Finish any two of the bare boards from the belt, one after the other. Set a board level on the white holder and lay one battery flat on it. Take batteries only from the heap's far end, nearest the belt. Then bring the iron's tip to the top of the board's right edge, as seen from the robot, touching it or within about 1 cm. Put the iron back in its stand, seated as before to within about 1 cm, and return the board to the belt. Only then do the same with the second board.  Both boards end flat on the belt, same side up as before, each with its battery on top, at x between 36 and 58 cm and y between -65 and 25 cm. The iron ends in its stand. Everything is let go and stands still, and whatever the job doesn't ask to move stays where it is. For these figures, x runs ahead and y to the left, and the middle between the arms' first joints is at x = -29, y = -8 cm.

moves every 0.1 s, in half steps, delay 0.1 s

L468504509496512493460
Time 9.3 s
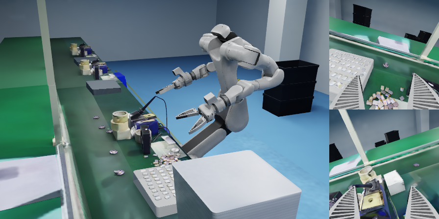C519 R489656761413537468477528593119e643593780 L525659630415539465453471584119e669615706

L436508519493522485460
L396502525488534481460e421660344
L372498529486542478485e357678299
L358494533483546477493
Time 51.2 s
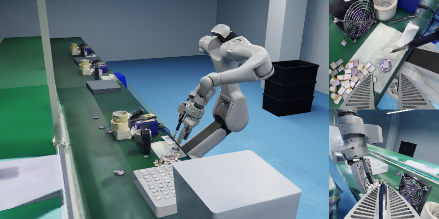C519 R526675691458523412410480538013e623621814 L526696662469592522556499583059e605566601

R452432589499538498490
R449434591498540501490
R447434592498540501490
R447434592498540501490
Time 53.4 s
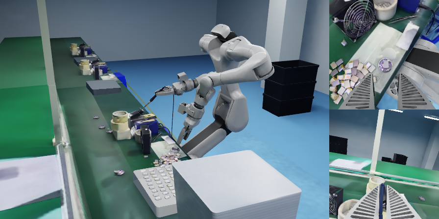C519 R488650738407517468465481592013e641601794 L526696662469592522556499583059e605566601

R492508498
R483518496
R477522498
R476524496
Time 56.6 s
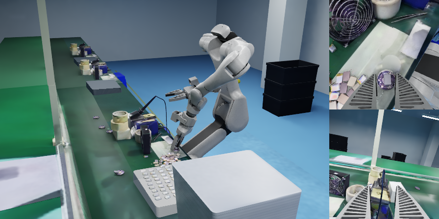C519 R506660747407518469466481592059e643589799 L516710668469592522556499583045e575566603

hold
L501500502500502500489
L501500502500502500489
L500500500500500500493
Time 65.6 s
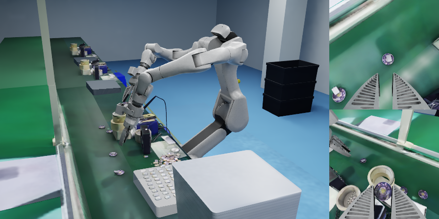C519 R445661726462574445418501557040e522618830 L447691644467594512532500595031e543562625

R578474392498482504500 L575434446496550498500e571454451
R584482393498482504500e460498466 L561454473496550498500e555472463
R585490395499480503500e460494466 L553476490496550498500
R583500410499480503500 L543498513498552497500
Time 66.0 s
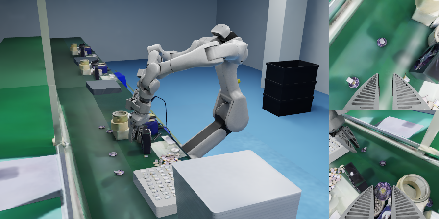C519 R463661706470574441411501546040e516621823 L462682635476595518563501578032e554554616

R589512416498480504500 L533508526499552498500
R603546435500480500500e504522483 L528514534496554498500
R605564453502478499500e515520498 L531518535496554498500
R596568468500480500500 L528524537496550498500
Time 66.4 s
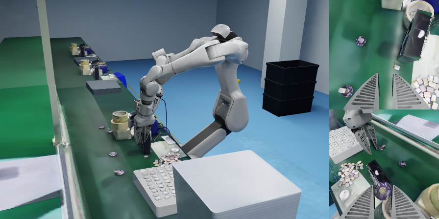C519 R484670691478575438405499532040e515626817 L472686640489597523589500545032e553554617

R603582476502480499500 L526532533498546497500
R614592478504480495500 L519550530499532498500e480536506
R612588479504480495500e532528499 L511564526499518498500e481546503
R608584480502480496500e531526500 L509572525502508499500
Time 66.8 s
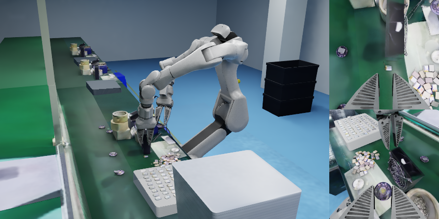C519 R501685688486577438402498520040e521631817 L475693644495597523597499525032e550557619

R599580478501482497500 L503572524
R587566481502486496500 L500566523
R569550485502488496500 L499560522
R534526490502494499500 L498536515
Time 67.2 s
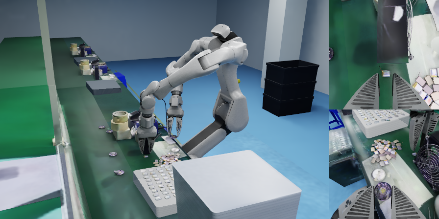C519 R518700685494578438400499509040e526636816 L477707648496597523597499523032e546566620

R514510496 L496512509
R503502501e498496504 L494498506
R504504502e497494507 L493496504
L494496506
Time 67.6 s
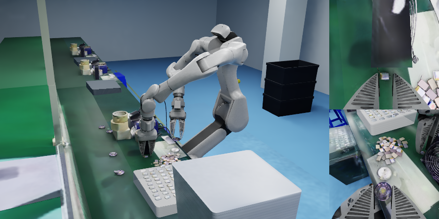C519 R522703684496579439400500507040e527637815 L477710649496597523597498523032e545568621

L496496505
L498498504
hold
hold
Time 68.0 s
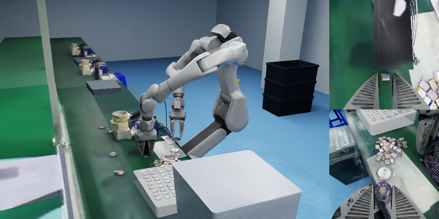C519 R521703684495579439400500507040e527637815 L476710649496597524597499523032e545568621

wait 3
R496506472 L498504501
R491510444 L497508502
R489510426 L497512499
R488510420 L501512497
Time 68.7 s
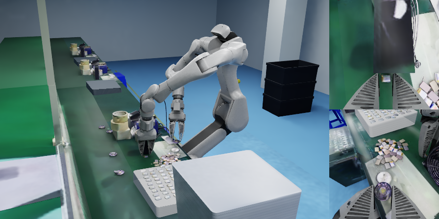C519 R521704677496579439400500507040e526640809 L476710650496597524597499522032e545569621

R491516444 L501508497
R495522470e488498481 L501506497
R500518488e489492502 L501506497
R490506492 L501504497
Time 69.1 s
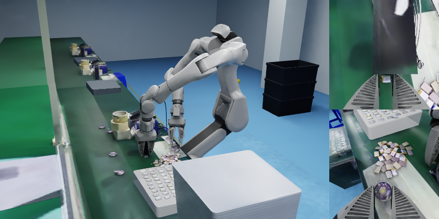C519 R520709668496579439400500507040e524643799 L476712650496597524597499522032e544570621

R494504499 L501504497
R497504499 L501502497
R498502501498498501518 L500502496
R498500501498498501518e493492507
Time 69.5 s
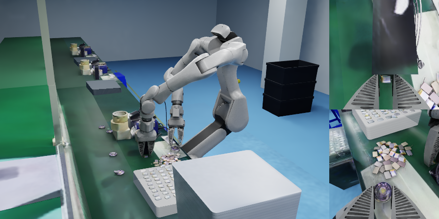C519 R519709668496579439400500507042e523642799 L476712650496597524597499522032e544570621

R498498501500500500513
R498496497
hold
hold
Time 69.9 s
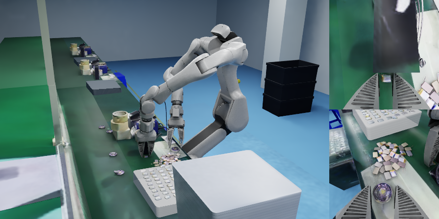C519 R519709667496578438400500507056e522641800 L476712650496597524597499523032e544570621

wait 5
R501468509498500501500
R502438518
R509422551488508503500 L500502500
R514422579478516507500
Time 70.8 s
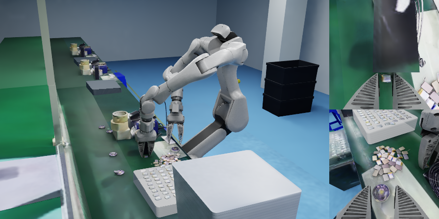C519 R518700670494577436400499508056e523639805 L476712650496597524597499523032e544570621

R524432606473522505500 L500500500500500500483
R521436617471524506500 L500500500500500500483
R528440624470524505500 L500500500500500500492
R531442620471528506500 L500500500500500500495
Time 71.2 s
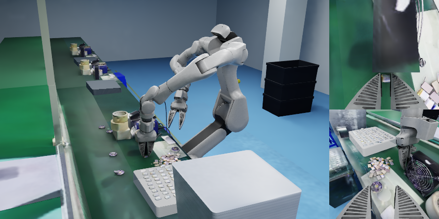C519 R518684687478561424403494524056e535624834 L476712650496597524597499523020e544570621

R529468583483516499500e591380577 L500500500500500500495
R545462594477516498500e647378568 L507474496500500500495
R554446624468520499500e761382570 L512450490500500500505
R549424658461534506500e824362557 L539444494498492501500
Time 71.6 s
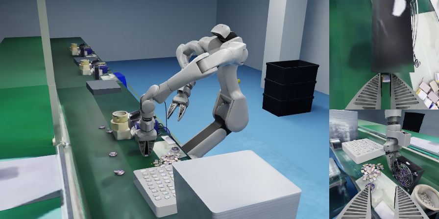C519 R517676697467549419406494534056e551607848 L477708650496597524598499522020e547567619

R536410704459548514500e860336539 L561452504498484501500
R517422737471566521500e866328518 L584466521500478500500
R508438762484578527500e857328493 L591478525500474500500
R505462768499586529500e829342464 L606484530499472498500e589500449
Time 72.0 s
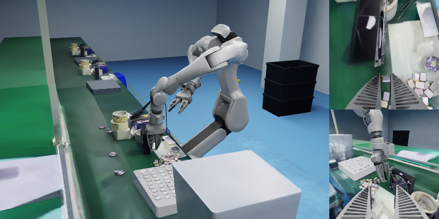C519 R516664703454532417412498548056e574604851 L489702652493597523594500533020e557561612

R508480745509588525500e778374434 L615486532499472498500e596514449
R498488692510582520500e708430414 L621492535501470497500
R476492624505568516500e636496408 L622492537502472496500
R453492572501548513500 L595490528502478499500
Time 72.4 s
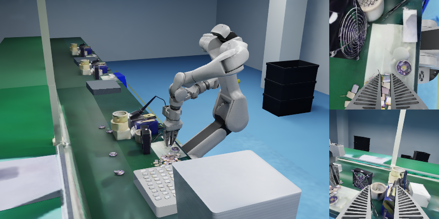C519 R514660738416522451447484583056e615591842 L510700658488597520586500551020e573562604

R448496549500534512500 L572492521502482499500
R469498526500518507500 L540498511501490497500
R489500509499506503500e514508482 L519500504
Re511496491 L508502502
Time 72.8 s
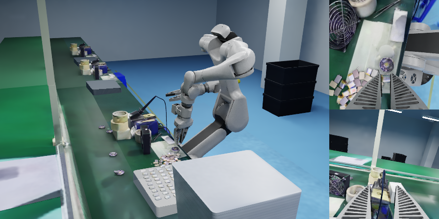C519 R507660746407517469466481592056e625597832 L521698662487597520581499559020e583564601

L506500501
R502496499 L507500503
R502496499 L507500503
L504500502
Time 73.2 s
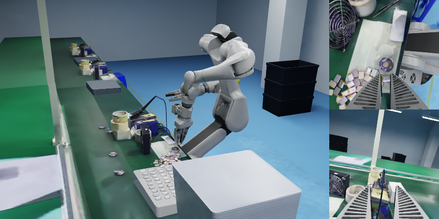C519 R507660747406517469466481592056e625597831 L522698662487597520581499559020e583564601

hold
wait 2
L490514514
L477526527
L473536531
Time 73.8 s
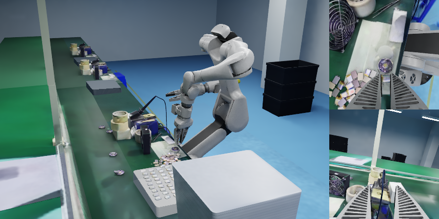C519 R507660746406517469466481592056e625596831 L520700664487597520581499559020e579565602

L475538532
L485534521
L493530511
L498520504
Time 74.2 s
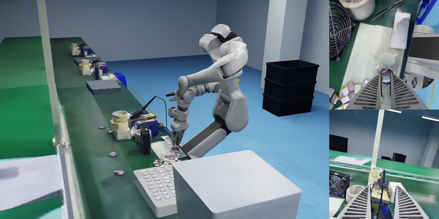C519 R507660746406517469466481592056e626596831 L517707669488597520581498559020e570567604

L496514500
L495510496
L495508496
L496504498499500503514
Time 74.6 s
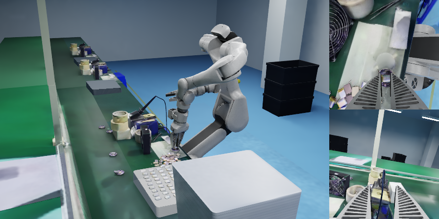C519 R507660746406517469466481592056e626596831 L517708669488597520581498559020e569569605

L496502498499500503509
L499502498500500500506
hold
hold
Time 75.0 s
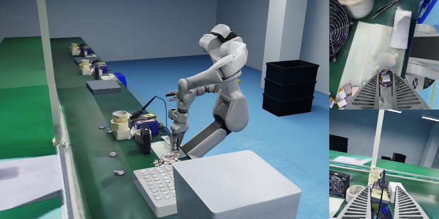C519 R507660746406517469466481592056e625597831 L516709669487597520581498559029e569569605

hold
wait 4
R470504490 L502480499
R442510480 L505460497500498500500
R413514474 L522446482500488500531
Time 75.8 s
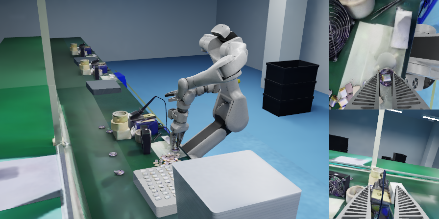C519 R502660744407517468465482592056e624601830 L517706668488597520580498559029e573568604

R401514470 L533444465499478503531
R406510471501500502467 L533454463499478503519
R416508475501500502467e478578462 L532466468500482500500
R433508480500500500484e482562464 L517480482500490500500
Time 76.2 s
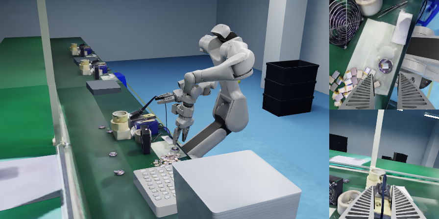C519 R485663739407517468465481592019e620616825 L523697662484597518572499570059e584565601

R445508485500502500505 L506492494
R454510487 L503498501
R455512485 L504498502
R473510491 L504498502
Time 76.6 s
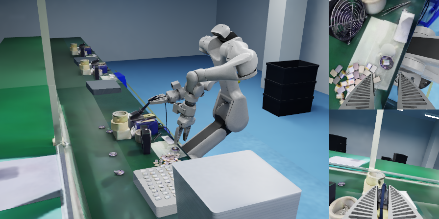C519 R476664736407516468466481592023e618624820 L523696661483597517571499571059e587565600

R489508497 L504498502e494490501
R498510501499500498477 Le494488501
R500508500501500497477 L490494499
R500506500502500499487
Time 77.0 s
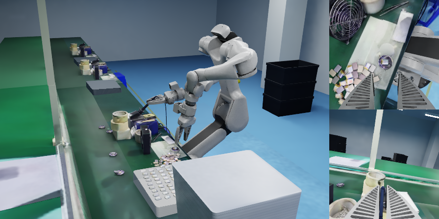C519 R474664735407516468465481592013e616626819 L524696661484597517571499570059e587564601

R500506500502500499488
R500506500500500500488
R500504500
R500504500
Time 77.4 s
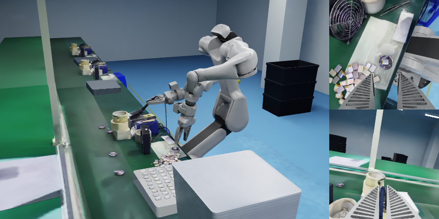C519 R474664735407516468466481592013e616627819 L524696661484597518571499571059e587564601

R502504499
R502504499
hold
R510492501
R518482503
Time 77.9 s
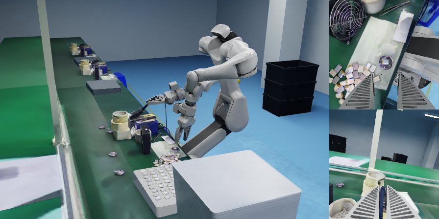C519 R474664736407516468466481592013e616626819 L524696661484597518571499571059e587563601

R531466504
R536456505
R548446508
R557440509
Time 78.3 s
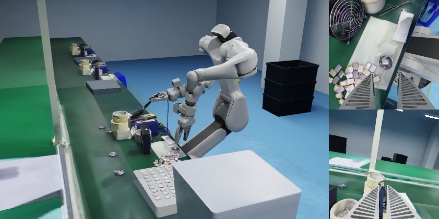C519 R481657737407516468466481592013e620618823 L524696661484597518571499571059e587563601

R563438510
R564436507
R569464471499480498490
R574494437502462496490
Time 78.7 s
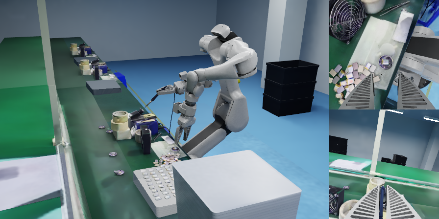C519 R493647736408517464462480590013e623605829 L524696661484597517571499571059e587563601

R578522411502450496490e468464551
R580532398501446494490e460492542
R575550398502448496490
R572556396502452499490
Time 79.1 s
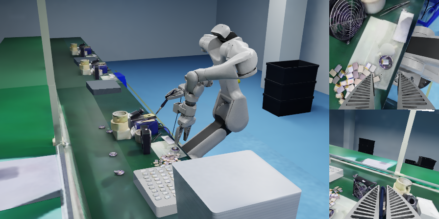C519 R510655717427522435432481570013e616602837 L524696661484597517571499571059e587563601

R562562395502454499490
R559562395502454499490
R549560405503460501490
R543558414501464502490e457580473
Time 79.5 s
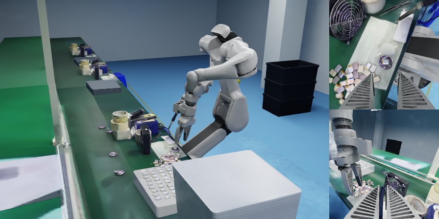C519 R523668699448525418414482548013e607613839 L524696661484597517571499571059e587563601

R524546440499476503490e475562471
R507536462499488503490
R501528476
R500528481
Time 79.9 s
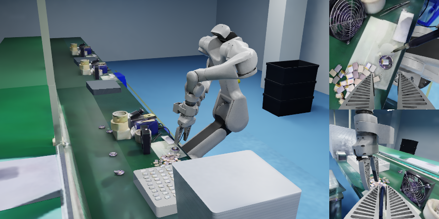C519 R529679689461527412408482535013e602624834 L524696661484597517571499571059e587563601

R498512489
R496496493
R497488495
R498490497
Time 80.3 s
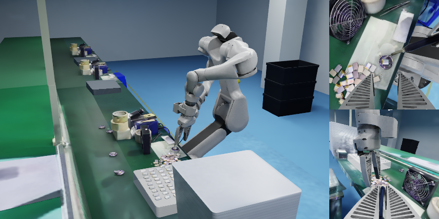C519 R529683688462527412408482535013e601627832 L524696661484597517571499571059e587563601

R499490498
R499490498
R499492498
R499494498
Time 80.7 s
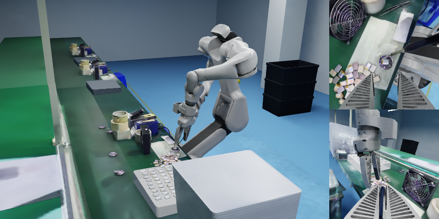C519 R529682688461526411408481535013e601627832 L524696661484597517571499571059e587563601

R499496498
hold
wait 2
R499500503
R500502504
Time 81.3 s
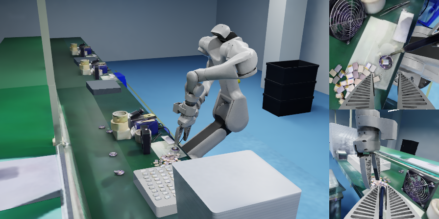C519 R529682687461525411408481535013e601627832 L524696661484597517571499571059e587563601

R500504504
R500508504
R500508504
R502508503
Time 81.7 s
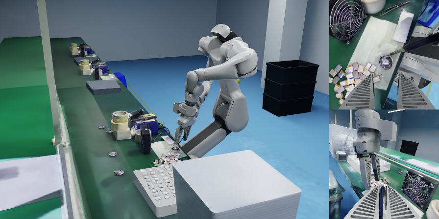C519 R528682687461525411408481535013e601627832 L524696661484597517571499571059e587563601

R501504502
hold
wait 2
R501504502
R503506501
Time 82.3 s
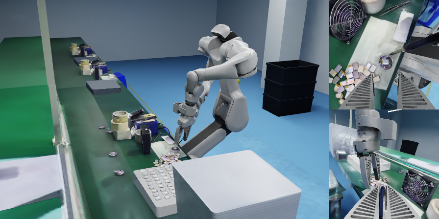C519 R528682688461525411408481535013e601627832 L524696661484597517571499571059e587563601

R503504501
hold
hold
hold
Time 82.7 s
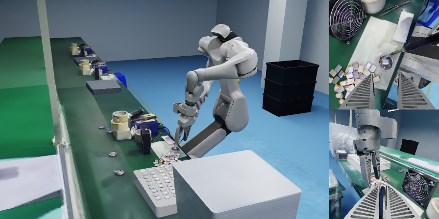C519 R529683688461525411408481535013e601626833 L524696661484597517571499571059e587563601

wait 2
R496470509
R489442521500504500490
R474428549498518501490
R460428575498530501490
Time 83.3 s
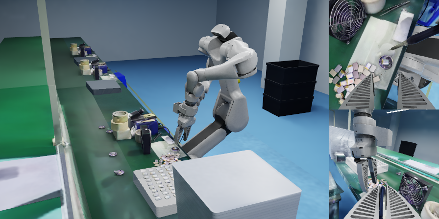C519 R524673693456524414411480540013e604620836 L524696661484597517571499571059e587563601

R455430587497536499490
R454430588496538500490
R450432590496538500490
R446432591497540502490e567428482
